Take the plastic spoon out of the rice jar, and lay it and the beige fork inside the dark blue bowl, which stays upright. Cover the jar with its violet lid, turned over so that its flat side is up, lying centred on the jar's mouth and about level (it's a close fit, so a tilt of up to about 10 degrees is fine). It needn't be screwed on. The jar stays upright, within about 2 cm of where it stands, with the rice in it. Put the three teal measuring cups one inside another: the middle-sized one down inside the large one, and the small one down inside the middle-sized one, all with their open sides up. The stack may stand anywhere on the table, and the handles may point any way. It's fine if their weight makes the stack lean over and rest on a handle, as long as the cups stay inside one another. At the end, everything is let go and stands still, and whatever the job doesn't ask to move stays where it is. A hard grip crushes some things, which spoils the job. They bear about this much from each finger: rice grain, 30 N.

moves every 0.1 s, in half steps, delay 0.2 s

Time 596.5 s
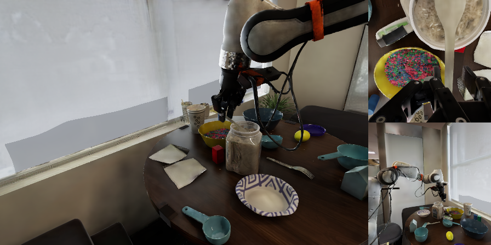C523 R530567404488598516419500441035e635498323

R504494493
R503494490
R502496492
R500498494
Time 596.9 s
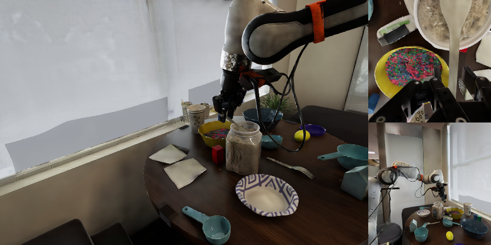C523 R530567405488598517420500440035e636498323

R497502497
R496502499
R496502499
hold
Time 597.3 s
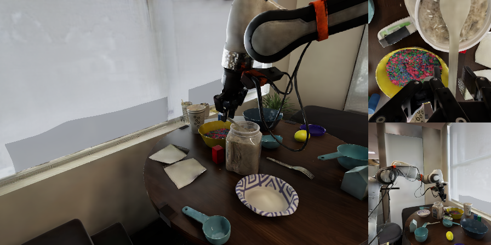C523 R531567404487598517420500440035e637498322

hold
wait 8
R497500501500500500464
R497500501500500500464
R497500501500500500467
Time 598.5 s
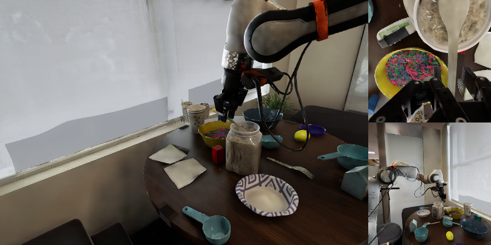C523 R531567403487598516420499440034e637498322

R497500501500500500477
R497500501500500500486
R497500501500500500488
R497500501500500500489
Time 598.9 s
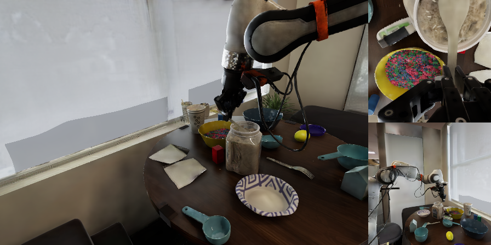C523 R531567403487598516420499440011e637498322

R497500501500500500489
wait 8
R500464500
R500426500
R518418523
R535424543
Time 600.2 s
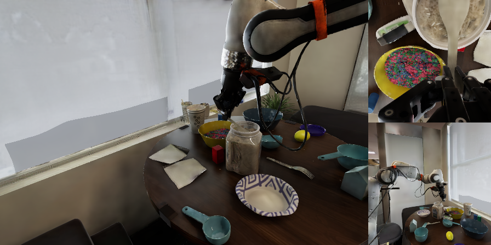C523 R530565404486598517420499440011e637498322

R546444554
R554472568
R556492575495502496490
R557504579495504496490
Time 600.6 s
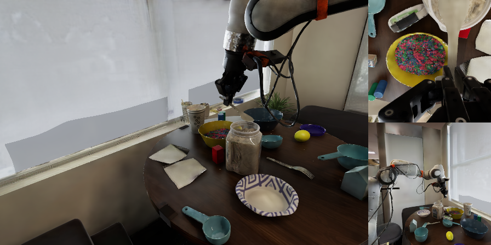C523 R533554410485597518420499440011e637498323

R559510580497504497490
R559512578497504497490
R558512575
R559514573499504497490
